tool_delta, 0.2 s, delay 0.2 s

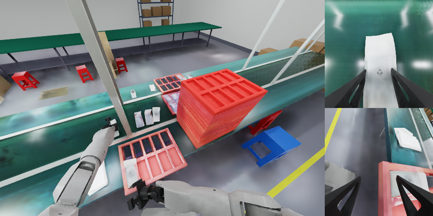R -174 849 80, -75 66 0, -36 -41 84, 86. L -459 867 564, -27 78 56, 91 1 42, 59. Base. Camera 883, 0 72 69, 100 0 0

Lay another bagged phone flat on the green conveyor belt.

R500500500500500500501 L498502498500499501459 B500500500
